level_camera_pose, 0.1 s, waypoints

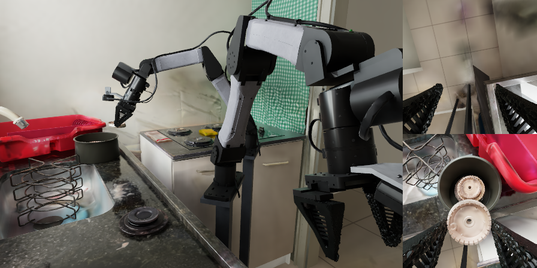R -330 205 1050, -49 86 -12, -22 1 98, 72. L 202 212 298, 9 95 -31, -96 0 -29, 94. Camera 348, 0 23 97, 100 0 0
R418551512451586488478501598072 L550553324509595469404500471094

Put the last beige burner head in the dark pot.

R417549512449585487477500597058 L550553324508594468404499472094
